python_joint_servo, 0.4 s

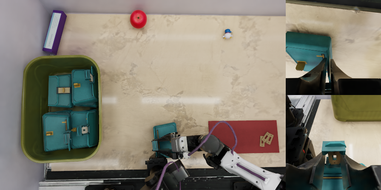R joints 51 112 45 59 -43 -4, 202 125 114, -8 99 -11, 100 8 -4, 31. L joints -59 76 43 -49 -1 117, 153 114 64, 7 -10 -99, -7 99 -10, 3. Camera 307 199 870, 12 -4 -99, -1 -100 4
right.servo_j([0.885, 1.951, 0.781, 1.028, -0.759, -0.075])
right.gripper.move(0.031)
left.servo_j([-1.032, 1.333, 0.745, -0.852, -0.019, 2.035])
left.gripper.move(0.003)

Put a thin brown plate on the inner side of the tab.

right.servo_j([0.774, 1.830, 0.636, 1.052, -0.884, -0.101])
right.gripper.move(0.030)
left.servo_j([-1.037, 1.336, 0.749, -0.868, -0.026, 2.024])
left.gripper.move(0.019)
